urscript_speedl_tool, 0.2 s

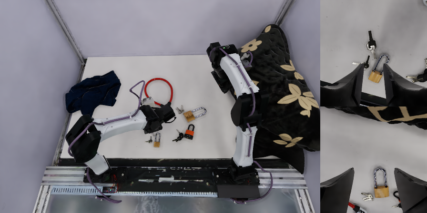R 280 784 566, 49 86 14, 30 -1 -96, 70. L -79 875 386, -17 85 49, 95 2 30, 33. Camera 965, -4 87 50, 100 4 0

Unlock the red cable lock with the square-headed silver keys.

speedl(in_tool([0.000, 0.000, 0.000, 0.00, 0.00, 0.00]), a=5) # right
rq_move(46) # right
speedl(in_tool([-0.006, 0.011, 0.130, 0.09, 0.02, -0.30]), a=5) # left
rq_move(160) # left
